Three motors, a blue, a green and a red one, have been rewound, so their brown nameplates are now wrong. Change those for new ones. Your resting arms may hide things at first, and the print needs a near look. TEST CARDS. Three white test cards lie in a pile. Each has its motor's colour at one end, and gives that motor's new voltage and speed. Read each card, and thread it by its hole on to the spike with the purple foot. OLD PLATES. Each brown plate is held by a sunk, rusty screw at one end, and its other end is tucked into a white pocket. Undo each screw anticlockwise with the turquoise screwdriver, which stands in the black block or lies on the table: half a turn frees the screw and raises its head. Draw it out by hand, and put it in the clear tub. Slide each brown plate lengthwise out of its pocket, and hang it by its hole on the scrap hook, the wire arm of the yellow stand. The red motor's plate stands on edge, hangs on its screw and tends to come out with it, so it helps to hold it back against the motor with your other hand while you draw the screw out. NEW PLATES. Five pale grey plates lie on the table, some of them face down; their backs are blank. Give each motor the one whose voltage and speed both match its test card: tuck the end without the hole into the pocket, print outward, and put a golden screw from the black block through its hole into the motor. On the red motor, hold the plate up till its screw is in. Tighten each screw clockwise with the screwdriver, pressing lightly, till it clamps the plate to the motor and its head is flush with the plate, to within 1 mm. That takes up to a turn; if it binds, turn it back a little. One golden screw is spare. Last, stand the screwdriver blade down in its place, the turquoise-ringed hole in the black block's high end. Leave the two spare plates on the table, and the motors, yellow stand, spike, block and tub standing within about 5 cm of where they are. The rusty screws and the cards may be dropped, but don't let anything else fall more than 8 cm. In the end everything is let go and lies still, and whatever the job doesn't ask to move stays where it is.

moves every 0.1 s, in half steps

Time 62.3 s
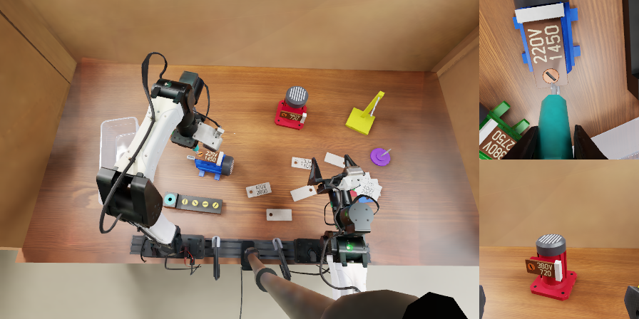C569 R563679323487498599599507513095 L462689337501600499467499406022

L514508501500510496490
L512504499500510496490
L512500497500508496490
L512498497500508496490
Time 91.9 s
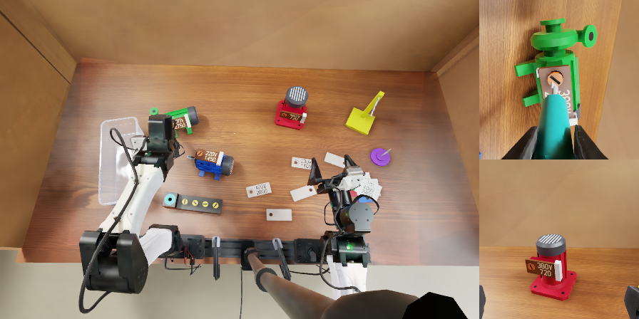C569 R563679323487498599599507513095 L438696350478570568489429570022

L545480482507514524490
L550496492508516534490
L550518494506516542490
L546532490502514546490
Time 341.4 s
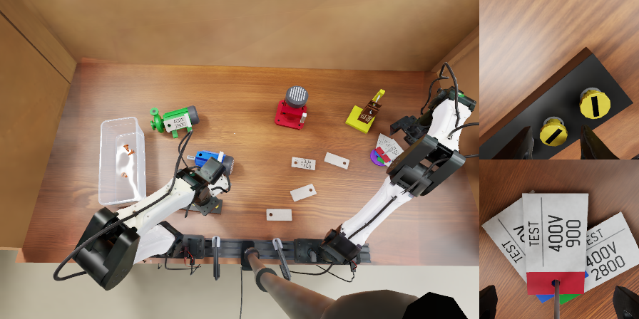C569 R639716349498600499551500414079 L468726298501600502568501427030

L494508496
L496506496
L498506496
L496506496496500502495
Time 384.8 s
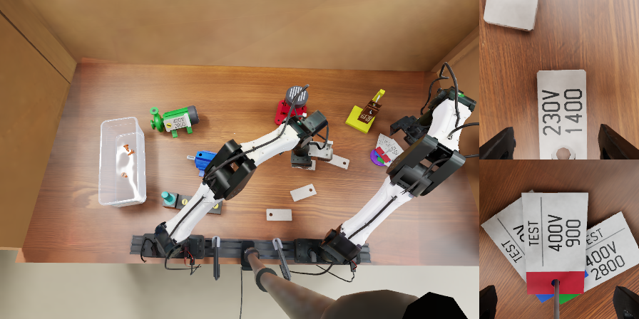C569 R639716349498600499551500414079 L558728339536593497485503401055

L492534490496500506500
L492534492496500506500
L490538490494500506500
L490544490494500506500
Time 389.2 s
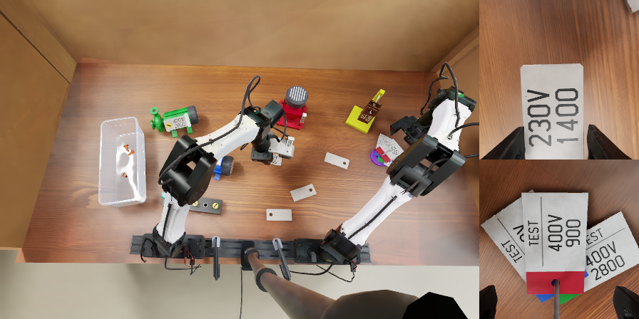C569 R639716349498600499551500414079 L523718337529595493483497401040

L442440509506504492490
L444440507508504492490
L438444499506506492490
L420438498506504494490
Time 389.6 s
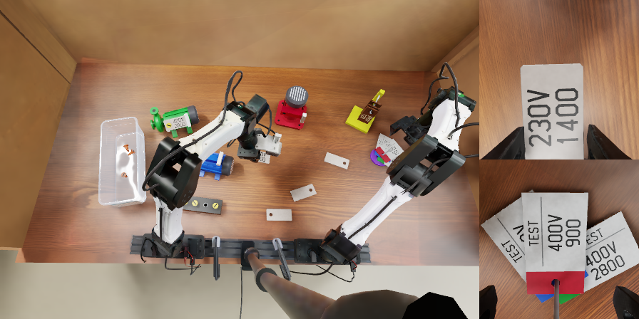C569 R639716349498600499551500414079 L510712337528596492483497402040

L444444505508504492490
L444446505508504492490
L436448499506506492490
L418444498504504494490
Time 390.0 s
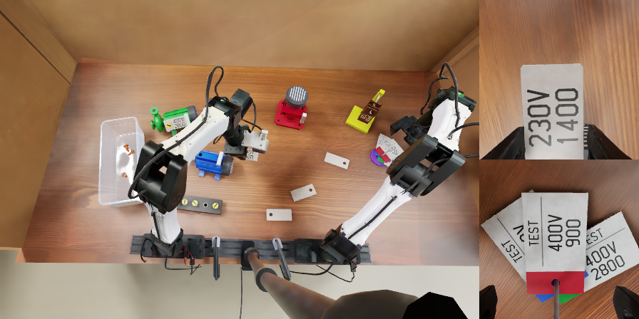C569 R639716349498600499551500414079 L500707337528596491483496402040

L444448501508504492490
L446452501510506492490
L436458495506508492490
L416458496506506494490
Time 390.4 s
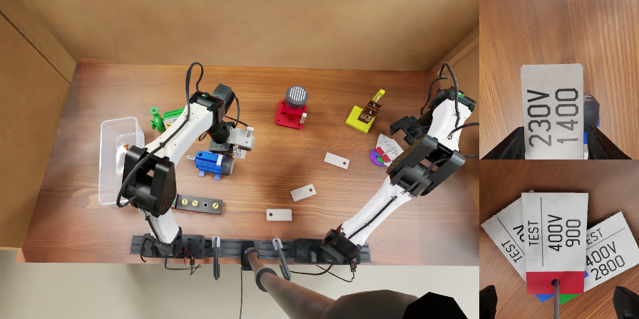C569 R639716349498600499551500414079 L489703338529595490482496402040

L412468500508506494490
L414482498510508494490
L418492494508508494490
L444490493508508494490
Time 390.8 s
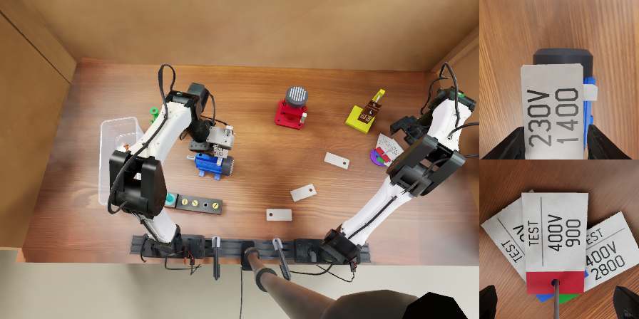C569 R639716349498600499551500414079 L475704338529595491482496402040

L456494494510508494490
L460498496510508494490
L458502498508504494490
L464500504510504496490
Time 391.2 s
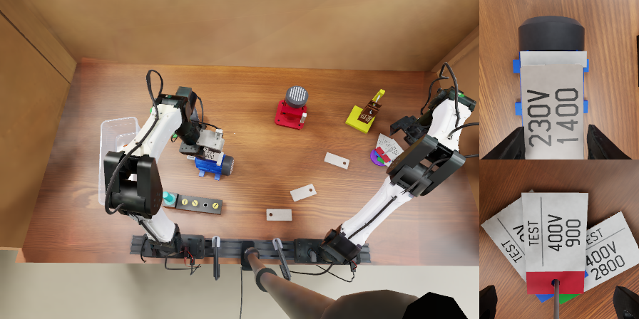C569 R639716349498600499551500414079 L468707337529595489480495402040

L472498503510504496490
L482492503510504496490
L490496502508502496490
L496498502508500496490
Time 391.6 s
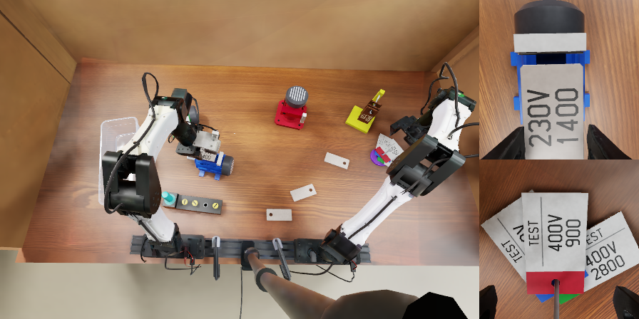C569 R639716349498600499551500414079 L466709337529595490478497403040

L500502500506500496490
L500502498506500496490
L502504500506500496490
L504504498506500496490
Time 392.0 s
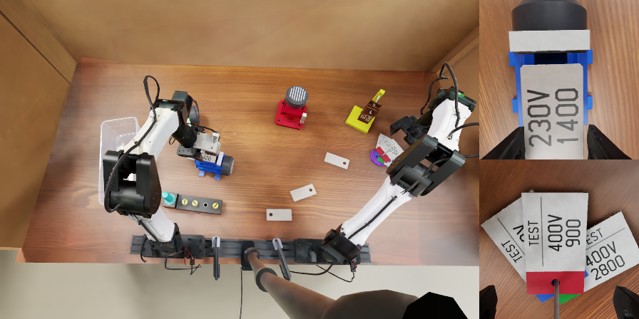C569 R639716349498600499551500414079 L466711337530595491478498403040

L502498498504500496490
L500496498
L498496496
L498496496
L498496496
L498496498
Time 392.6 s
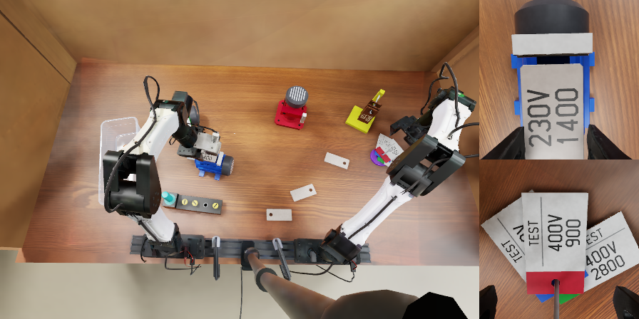C569 R639716349498600499551500414079 L466711337531595492478499403040

L498496496
L498496498
L498496498
L498496500
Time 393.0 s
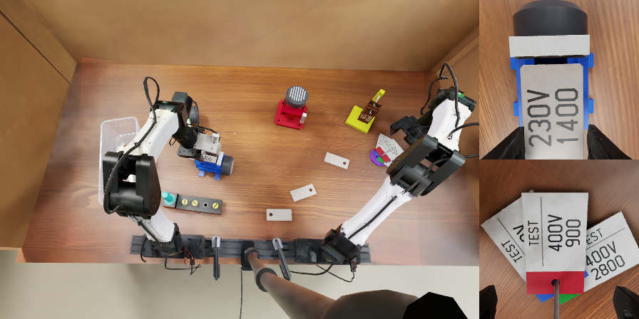C569 R639716349498600499551500414079 L466711337531595492478499403040

L498496500
L498496502
L498496502
L498496502
L500496502
L502494502504498500490
L502496502
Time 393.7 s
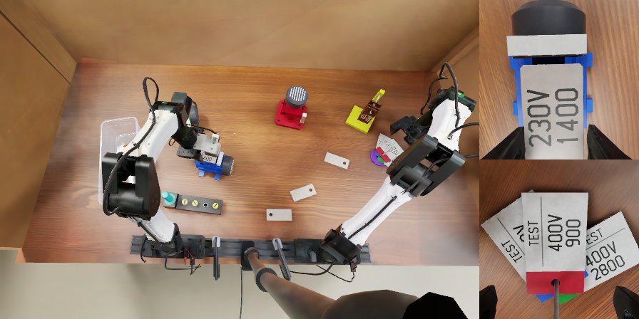C569 R639716349498600499551500414079 L466711336531595492477500403040

L502496502
L502500504
L502500504
hold
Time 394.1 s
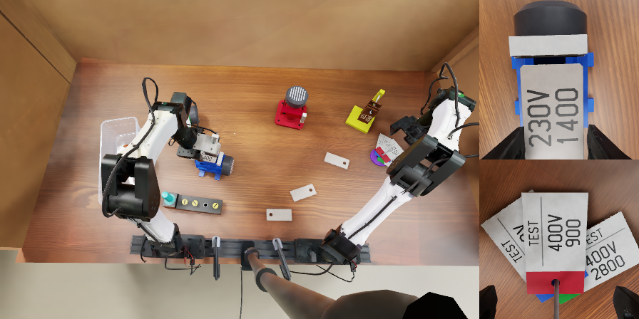C569 R639716349498600499551500414079 L466710337531595493478501403040

hold
hold
hold
hold
hold
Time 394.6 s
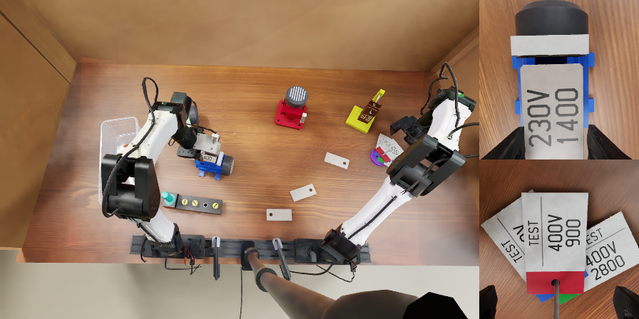C569 R639716349498600499551500414079 L466710337531595494478501402040

hold
L504500500
L508500500
L510500500
L510500498
L512500495
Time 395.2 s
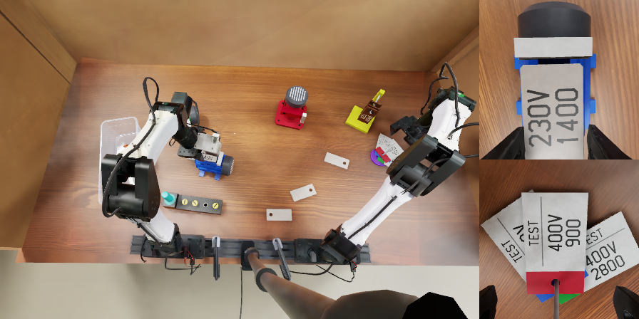C569 R639716349498600499551500414079 L467710337531595494479501402040

L512500495
L508502496
L506504496
L504504496
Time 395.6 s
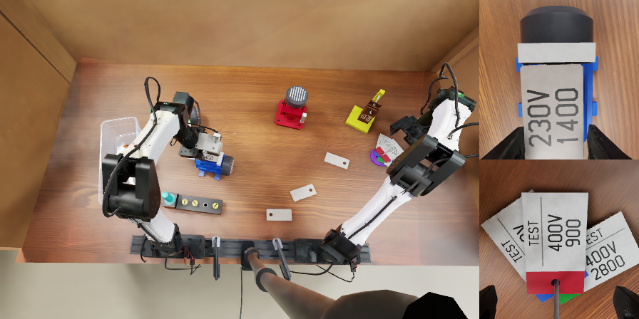C569 R639716349498600499551500414079 L468710337531595495479501402040

L504506494
L504506494
L504504494
L508504492498504498490
L512504491
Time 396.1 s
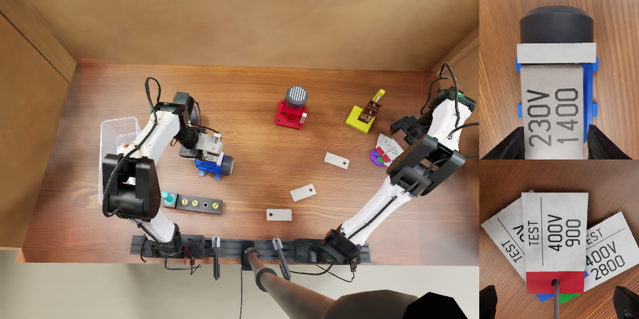C569 R639716349498600499551500414079 L468711337531595495479501402040

L514504491498502496490
L516502493498502494490
L512502493498502494490
L508502496498502494490
L508502496498502494490
L510502496498502494490
L510502496498502494490
L508502496498502494490
L508502496498502494490
L508502496498502494490
L508502496498500494490
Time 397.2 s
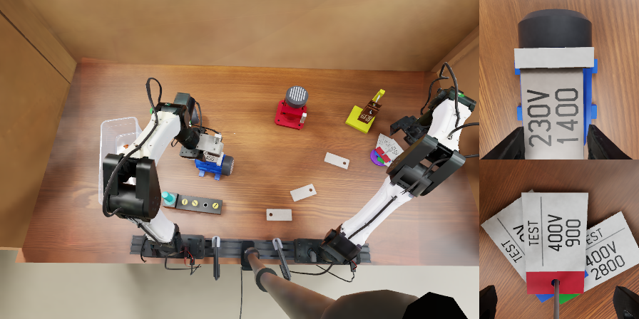C569 R639716349498600499551500414079 L468711337532595494479501402040

L508502496
L506502498
hold
hold
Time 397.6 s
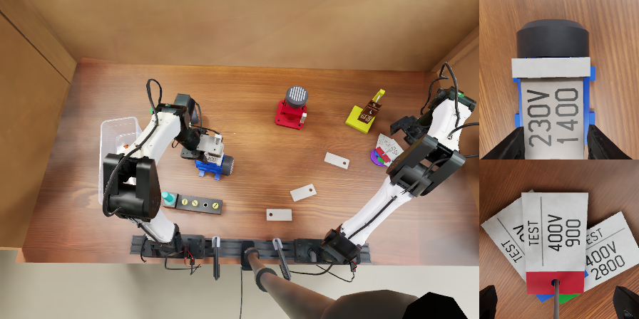C569 R639716349498600499551500414079 L470711336535594493479501402040

hold
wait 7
L498500502500500502515
L498500502500500502515
L498500502500500502510
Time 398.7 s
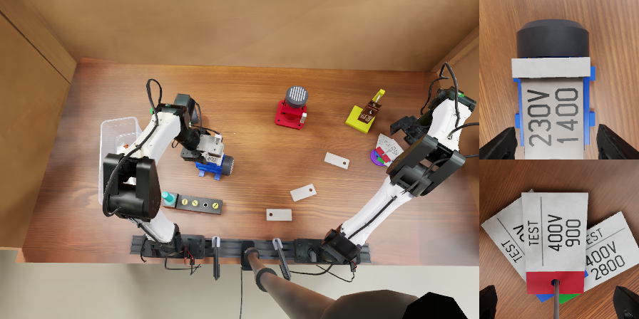C569 R639716349498600499551500414079 L470711336535594493479501402053

hold
hold
hold
L498476498
L496450494500502502500
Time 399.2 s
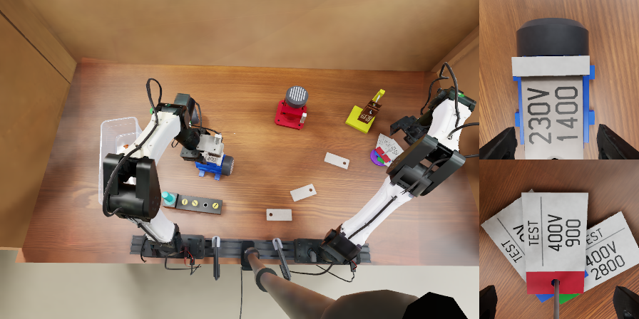C569 R639716349498600499551500414079 L469710336534594492479499402053

L491448470504510510493
L483454449511520515493
L479462439513522517486
L474492425511524519486
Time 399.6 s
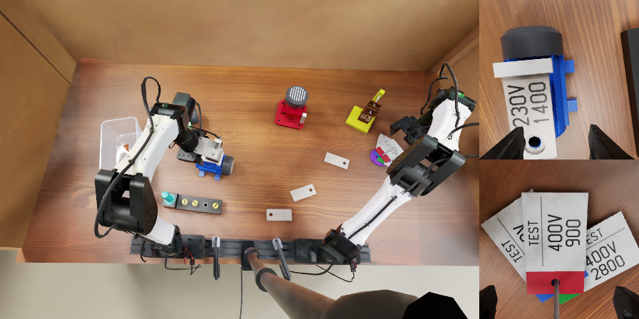C569 R639716349498600499551500414079 L468703329527596494470502405038

L470522417509524522488
L470532417507524522495
L470534423509524522500
L470536423511524521500
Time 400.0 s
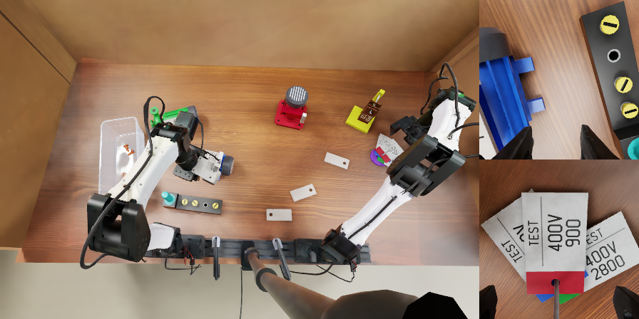C569 R639716349498600499551500414079 L465707316517598495458502409030

L470538421509522524500
L468540423509522524500
L471540433509520522500
L471538439507516518500
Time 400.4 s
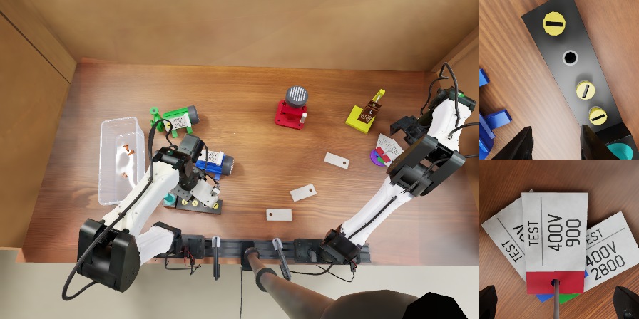C569 R639716349498600499551500414079 L461713304506600498446502416030

L476532451507512516500
L480522467505508512500
L485524481502504508500
L487528489
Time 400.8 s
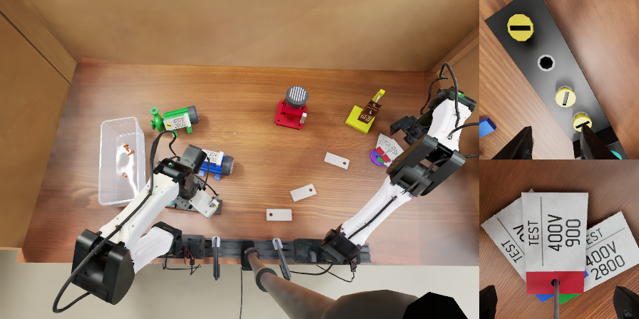C569 R639716349498600499551500414079 L460717301502600500442502418030

L489530487
L491528484
L491528484
L491528484
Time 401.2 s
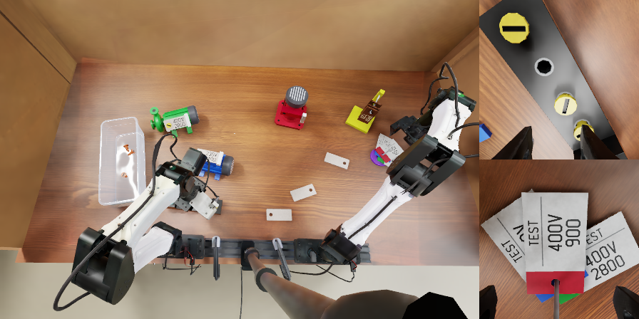C569 R639716349498600499551500414079 L460720300502600501442502419030

L491528484498500506500
L491526484
L489520485
L489514487
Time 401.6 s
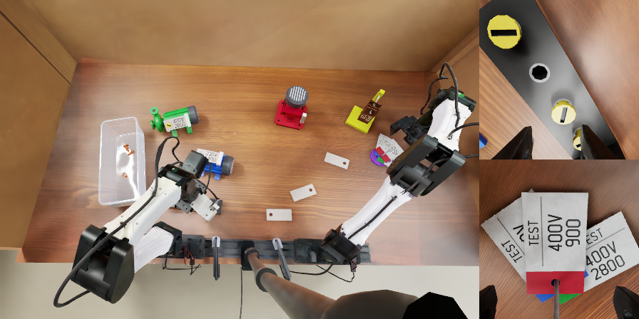C569 R639716349498600499551500414079 L459722300501600502441502419030

L491510488
L491510488
L491510488
L491510488
L494508492
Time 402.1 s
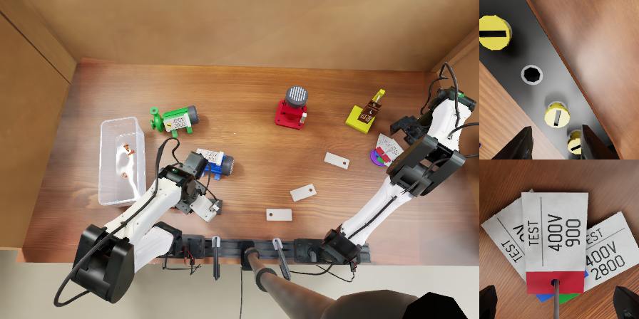C569 R639716349498600499551500414079 L459723299500600501441500419030

L498504496
hold
hold
hold
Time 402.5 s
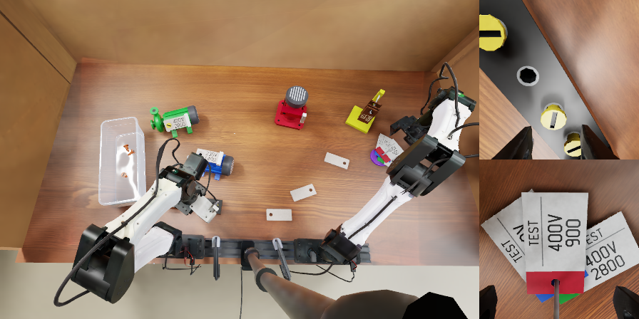C569 R639716349498600499551500414079 L458724298499600500442500419030

hold
L500504500
L500510500500502498500
L500512498
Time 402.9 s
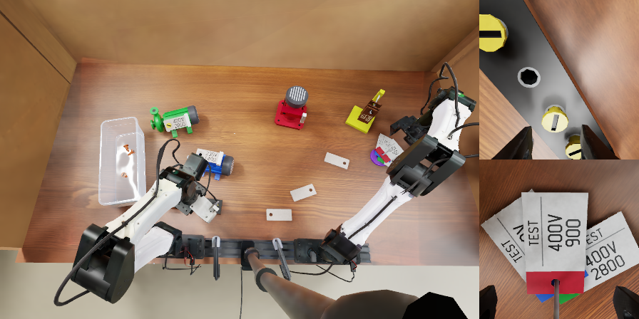C569 R639716349498600499551500414079 L459725299499600501442501419030

L500514498498504500500
L502516498
L500516496496506500500
L500512494496506500500
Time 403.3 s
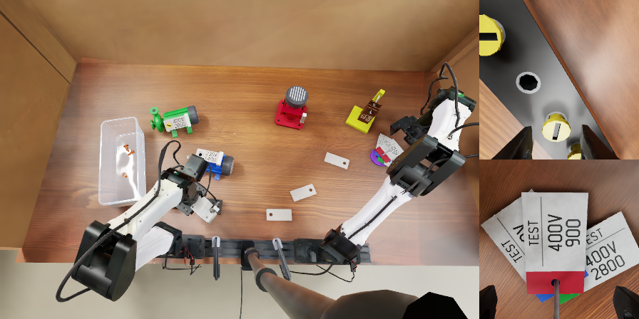C569 R639716349498600499551500414079 L459727299499600502442501419030

L500506496
L500504498
hold
L500502498498504500495
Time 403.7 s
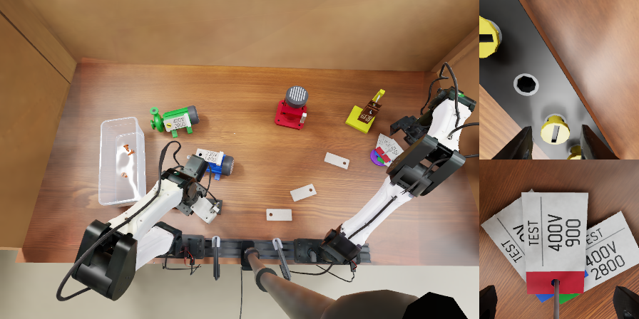C569 R639716349498600499551500414079 L459727299499600501441501419029

L500502496498502500495
L500502498498502500490
L500502498498502500490
L500500498498502498490
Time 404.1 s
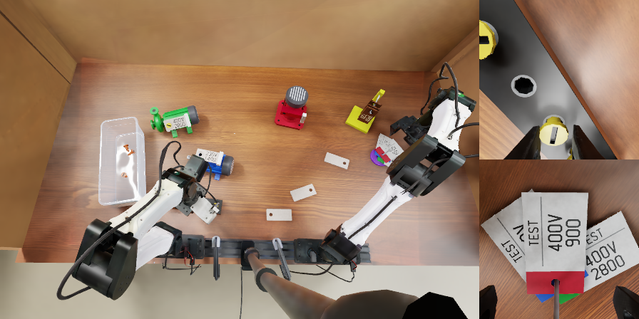C569 R639716349498600499551500414079 L459727298499600501440500420019

L500500498498500498490
L502500498498500498495
L502500498498500498495
L502500498498498498495
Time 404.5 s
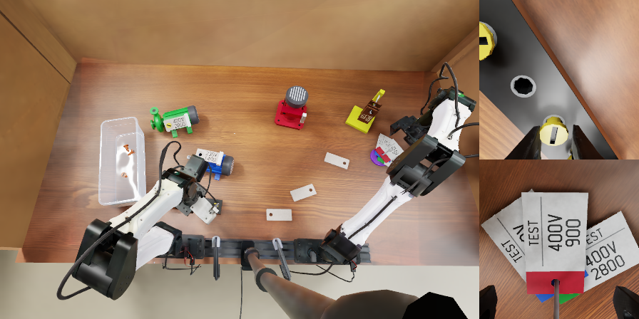C569 R639716349498600499551500414079 L459727298499600501439500421019

L502500498498498498505
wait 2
L504498504
L506496508
L506490508
L504486506
L506478506
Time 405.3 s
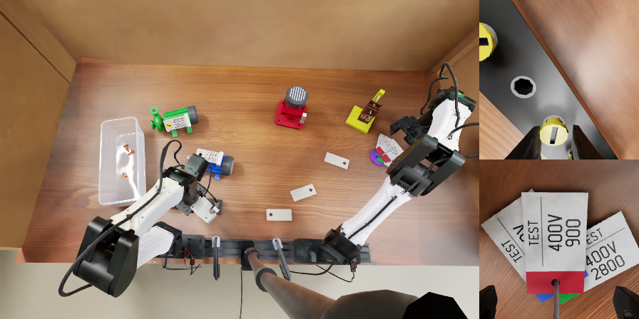C569 R639716349498600499551500414079 L459727298499600499439499421019

L504472508
L504466508
L504464510
L502450510506498498500
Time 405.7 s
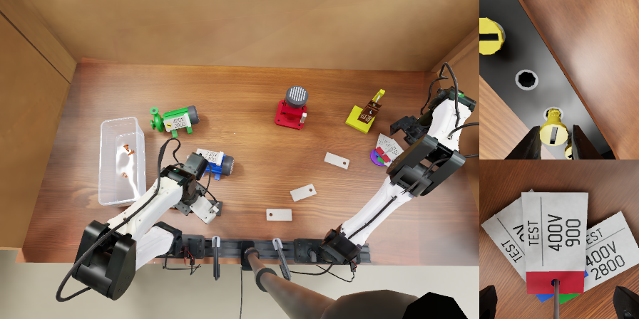C569 R639716349498600499551500414079 L459724297499600497439497421019

L502438508506496500500
L503436528510480500500
L507442552514466499500
L505448560512454499500
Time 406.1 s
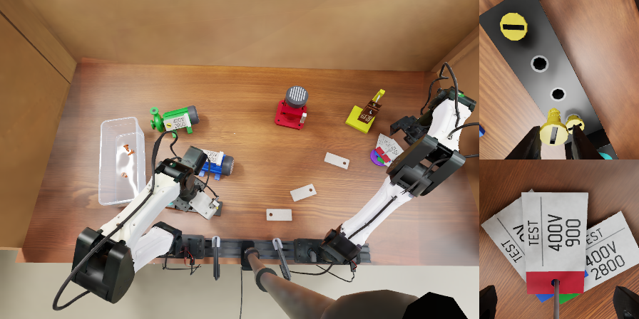C569 R639716349498600499551500414079 L459716300500600497446498416019

L503454558508448502500
L503456558506446502500
L503456558508444502500
L501456558508442502500
